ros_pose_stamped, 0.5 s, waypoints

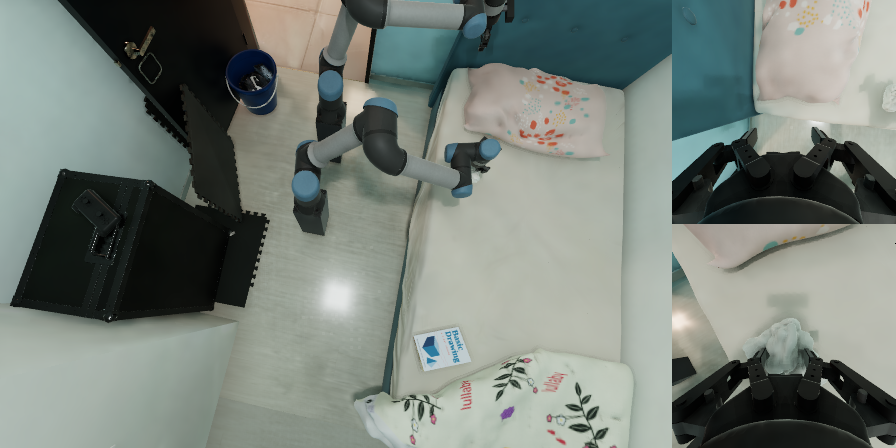R 720 55 541, 14 24 -96, 87 -49 0, 55. L 610 511 782, 17 4 -98, 9 -100 -3, 85. Camera 221 -673 1881, -5 23 -97, 98 21 0
right_pose: {position: {x: 0.7198, y: 0.0552, z: 0.5408}, orientation: {x: -0.856, y: -0.498, z: -0.122, w: 0.069}}
right_gripper: {position: 0.0553}
left_pose: {position: {x: 0.6098, y: 0.5108, z: 0.7823}, orientation: {x: -0.995, y: -0.044, z: -0.086, w: 0.018}}
left_gripper: {position: 0.0848}

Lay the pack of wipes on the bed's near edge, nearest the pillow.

right_pose: {position: {x: 0.7205, y: 0.0555, z: 0.5270}, orientation: {x: -0.856, y: -0.498, z: -0.122, w: 0.068}}
right_gripper: {position: 0.0158}
left_pose: {position: {x: 0.6100, y: 0.5109, z: 0.7823}, orientation: {x: -0.995, y: -0.044, z: -0.086, w: 0.018}}
left_gripper: {position: 0.0849}
